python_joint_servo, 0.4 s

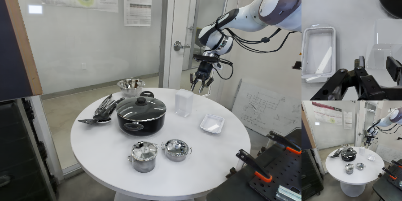R joints -31 65 10 -60 18 94 39, 625 -162 146, -23 62 -75, 93 36 1, 37. Camera 37 552 518, 74 -51 -45, -56 -83 3
arm.servo_j([-0.546, 1.136, 0.181, -1.040, 0.316, 1.639, 0.675])
arm.gripper.move(0.037)

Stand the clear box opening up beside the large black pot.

arm.servo_j([-0.544, 1.329, 0.183, -0.777, 0.313, 1.533, 0.705])
